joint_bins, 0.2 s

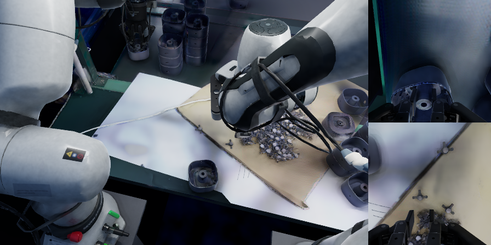R joints 40 -2 -5 -158 -2 155 -65, 317 -55 71, 0 -1 -100, 98 20 -1, 28. L joints 5 50 4 -78 -1 109 -1, 637 369 26, -31 -1 -95, 14 -99 -3, 25. Camera -121 -2 725, 54 13 -83, 23 -97 0

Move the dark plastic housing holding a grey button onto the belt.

128 128 128 128 128 128 128 78 127 128 129 128 126 128 129 1
